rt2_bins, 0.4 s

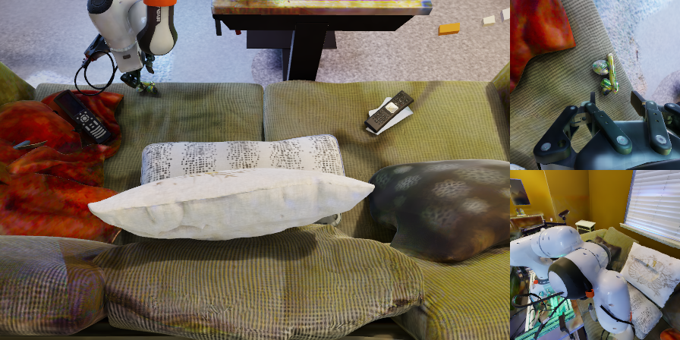R 190 -544 82, -17 2 -98, -87 46 16, 59. Camera 982 -187 982, -45 0 -89, 0 100 0

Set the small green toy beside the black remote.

0 126 130 121 128 128 133 83
